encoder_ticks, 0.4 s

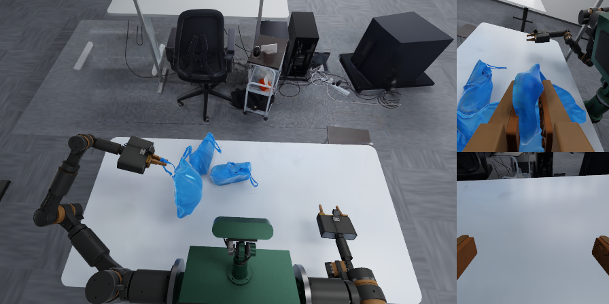R joints 99 -86 69 141 -27 -56 -157, 348 -434 131, 93 -2 -37, -3 -100 -3, 72. L joints -34 38 -25 -83 -151 79 37, 416 297 416, -11 -94 -32, -96 3 27, 8. Camera 19 31 1210, 49 2 -87, 4 -100 0
3171,1064,2829,3649,1740,1412,259,72,1664,2481,1762,1106,331,2949,2471,8

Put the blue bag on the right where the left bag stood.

3171,1064,2829,3649,1740,1412,259,72,1767,2422,1712,1167,339,3042,2570,0
